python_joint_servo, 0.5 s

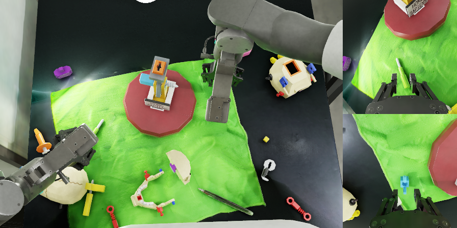R joints 86 20 -117 -74 -11 -23 58, 445 -98 53, 1 0 -100, 15 99 0, 30. L joints -40 80 97 -123 -38 10 17, 321 196 58, 60 -40 -69, -75 -59 -31, 24. Camera 105 19 891, 30 -1 -95, -3 -100 0
right.servo_j([1.500, 0.342, -2.040, -1.284, -0.184, -0.407, 1.011])
right.gripper.move(0.030)
left.servo_j([-0.706, 1.388, 1.695, -2.143, -0.662, 0.169, 0.293])
left.gripper.move(0.024)

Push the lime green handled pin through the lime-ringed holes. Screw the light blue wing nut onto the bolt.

right.gripper.move(0.031)
left.servo_j([-0.687, 1.396, 1.692, -2.150, -0.779, 0.146, 0.334])
left.gripper.move(0.023)
